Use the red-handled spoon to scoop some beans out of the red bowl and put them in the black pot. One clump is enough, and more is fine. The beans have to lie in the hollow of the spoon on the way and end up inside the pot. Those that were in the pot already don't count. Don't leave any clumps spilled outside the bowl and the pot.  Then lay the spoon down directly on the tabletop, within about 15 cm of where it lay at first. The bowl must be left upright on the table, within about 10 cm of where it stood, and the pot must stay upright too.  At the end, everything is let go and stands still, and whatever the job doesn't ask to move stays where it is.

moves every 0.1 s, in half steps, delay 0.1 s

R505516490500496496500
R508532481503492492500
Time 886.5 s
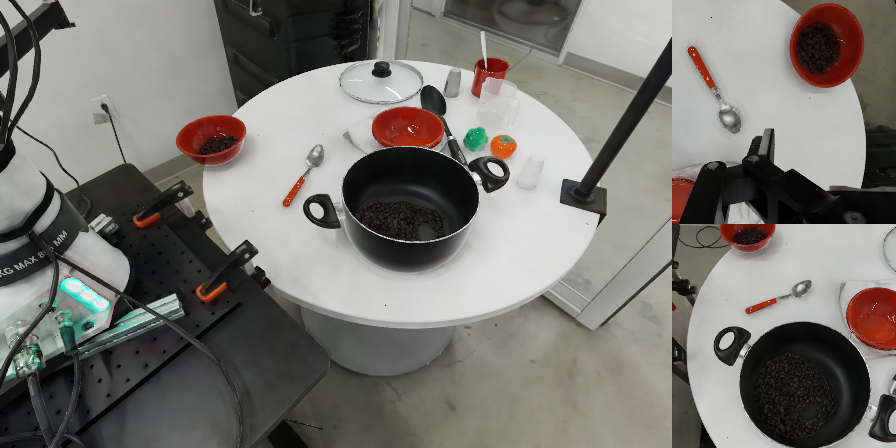C549 R458558423473595514434472569088e411446326

R513556465503488486500
R518574453506484480500
R523584444506482478500
R518562455504486482500
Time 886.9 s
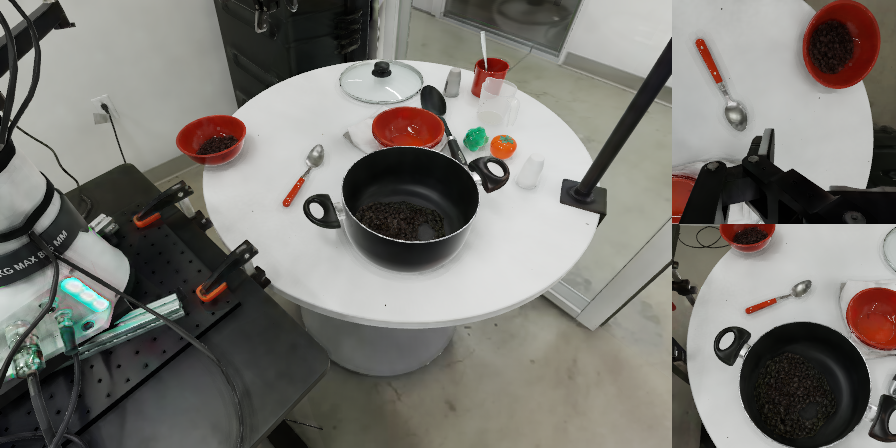C549 R460565419478596514429474565088e411446326

R518562455504486482500
R520564456504484480500
R522576452504482478500
R518562457503486484500
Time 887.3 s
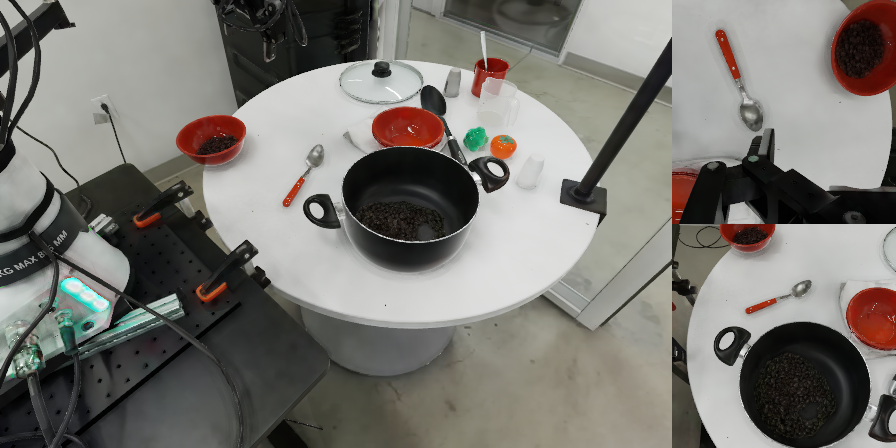C549 R462577413486598516422479559088e412446326

R518566457503486484500
R520568460503484484500
R522578458506484482500
R515562467505488486500
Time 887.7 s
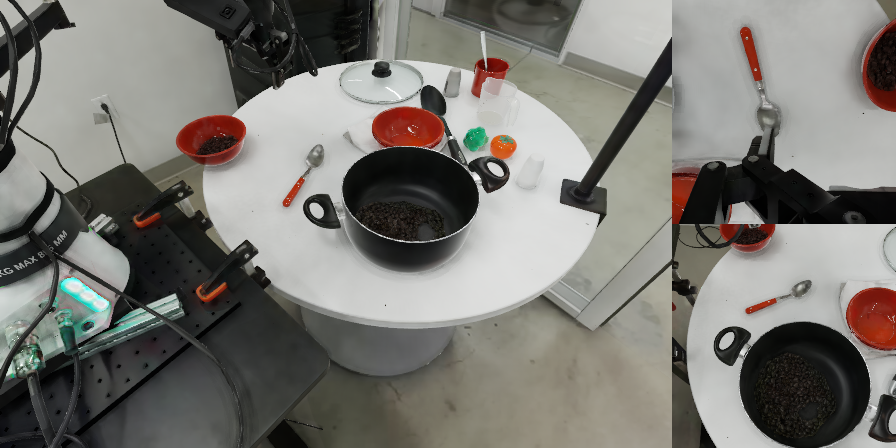C549 R464587407492598516417485553088e414446330

R513568469505488486500
R513572471505486486500
R513582467505484484500
R513566473501488486500
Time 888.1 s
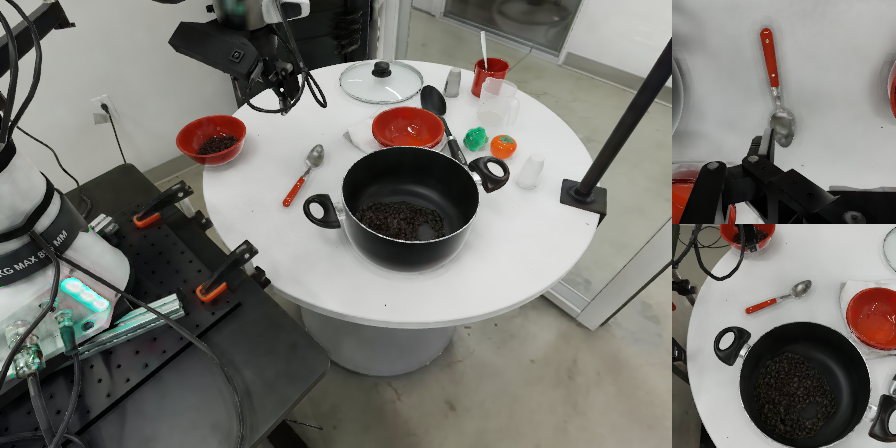C549 R466597402497598519413488548088e418448336

R515572473501488486500
R514576475501488486500
R516582477503486484500
R520572484501488486500e571546577
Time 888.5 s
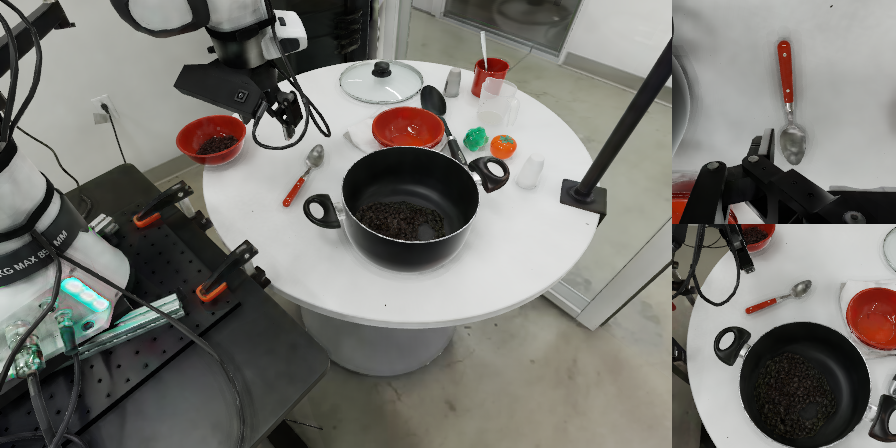C549 R466607397502598520411493544088e423451345

R523572486501488488500e580550572
R523568492501490490500
R524562496501492492500
R526554500501492492500
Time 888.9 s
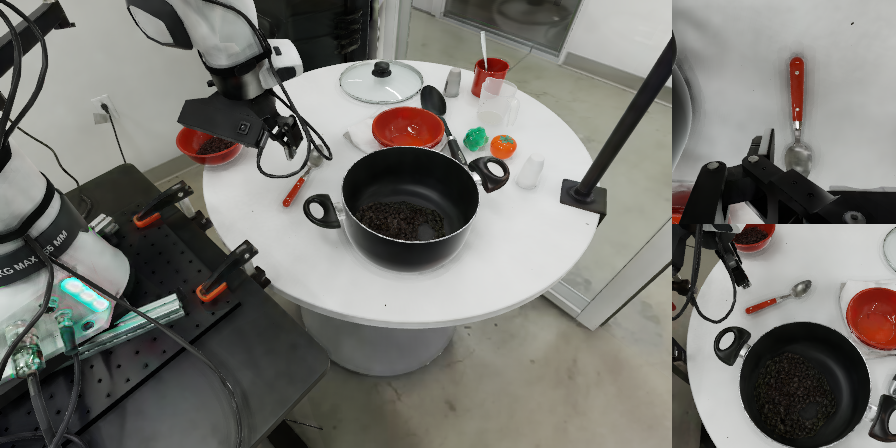C549 R466615393505597522409496541088e430456354

R526546502499494492500
R520536506501494494500
R513528511500494496500
R509522511502494496500
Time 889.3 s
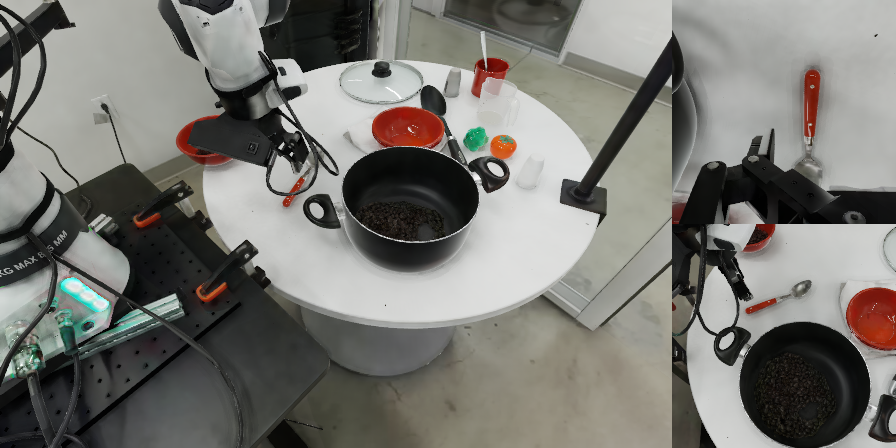C549 R469621391507598521408499539088e434461360

R509520509502496496500
R509520507505496494500
R509516509502498496500
R509510509
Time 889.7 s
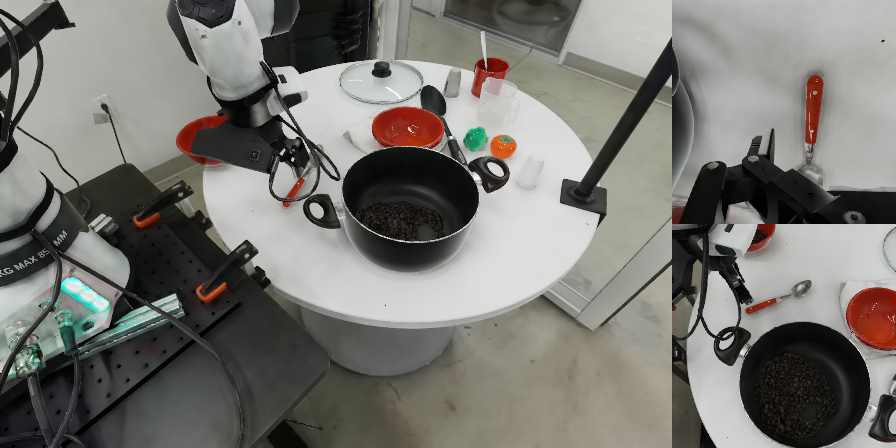C549 R469624391508597521407500538088e434463363

R509504513
R509502513
R509500511
R507500509
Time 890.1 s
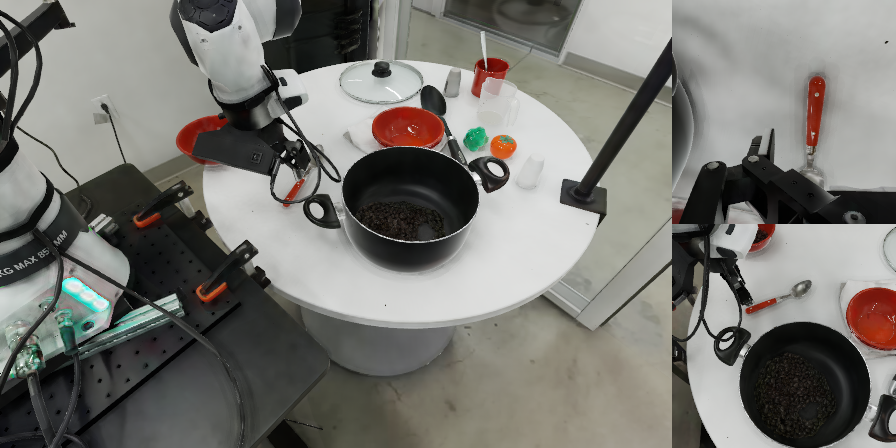C549 R469624391508597521407500537088e434463364

R505500507
R504502504
hold
hold
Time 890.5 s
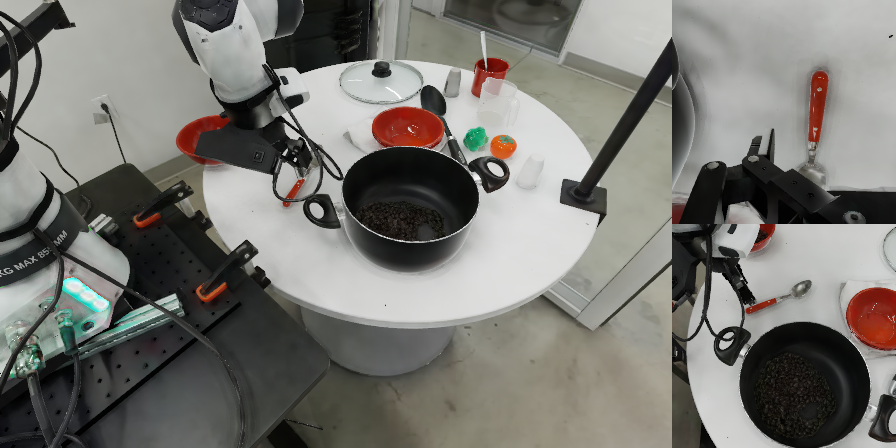C549 R470624392509597522407500537088e434464364

hold
hold
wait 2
R501520506502500500460
R505540511502500500460
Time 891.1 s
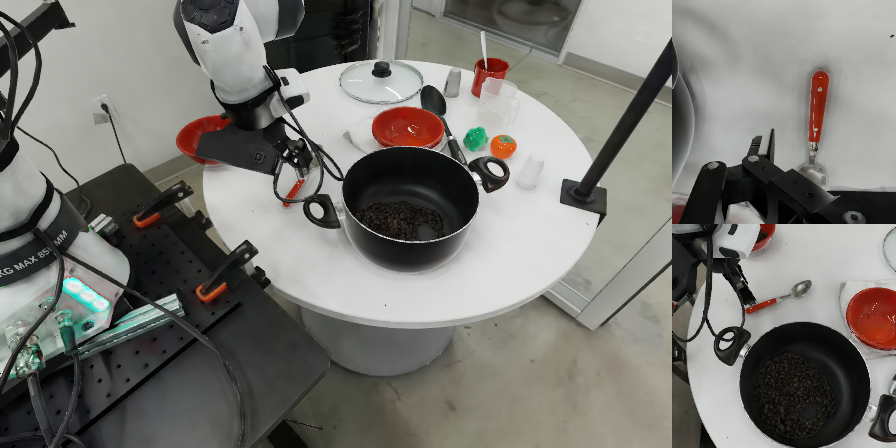C549 R470625393509597522407500537086e434465365

R509560513500500500460
R511570513498500500468
R509570511496500500478
R509560509496500500487
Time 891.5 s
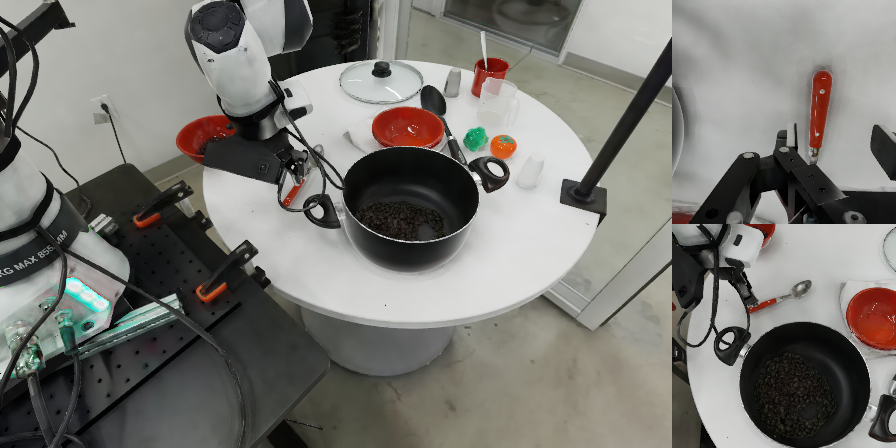C549 R471632395509597524407499537049e435469371

R507548509
R505538507
R505530507
R504526504
